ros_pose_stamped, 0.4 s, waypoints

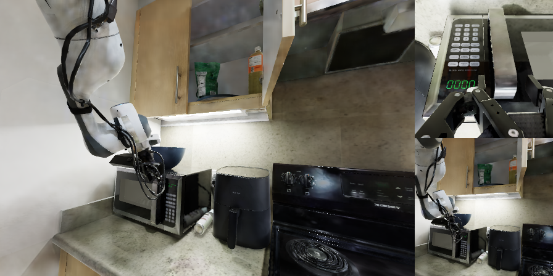R 614 209 256, 53 -3 -85, 8 100 1, 55. Camera 74 -257 399, 92 37 8, 37 -93 3
pose: {position: {x: 0.6140, y: 0.2087, z: 0.2560}, orientation: {x: 0.040, y: 0.960, z: -0.005, w: 0.278}}
gripper: {position: 0.0554}

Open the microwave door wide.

pose: {position: {x: 0.6337, y: 0.2089, z: 0.2257}, orientation: {x: 0.044, y: 0.962, z: -0.013, w: 0.268}}
gripper: {position: 0.0558}
